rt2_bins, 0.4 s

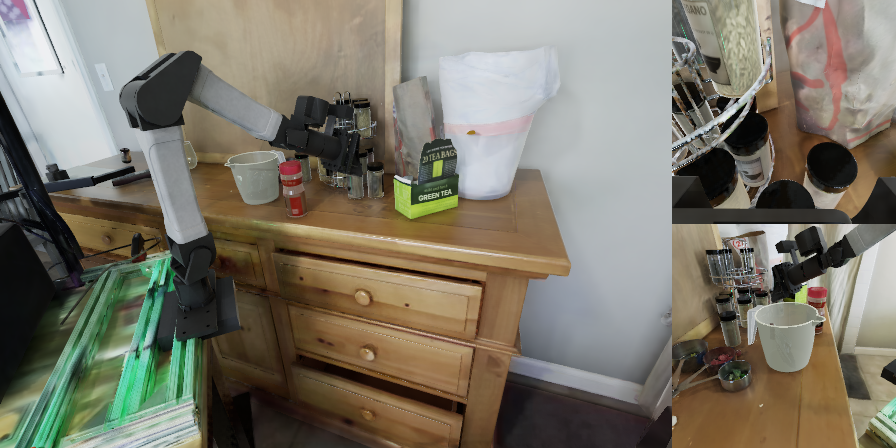R 422 194 72, 83 36 -42, 40 -92 -1, 43. Camera 119 -593 355, 26 85 -46, 94 -33 -8

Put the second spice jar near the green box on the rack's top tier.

0 128 128 128 128 127 128 180
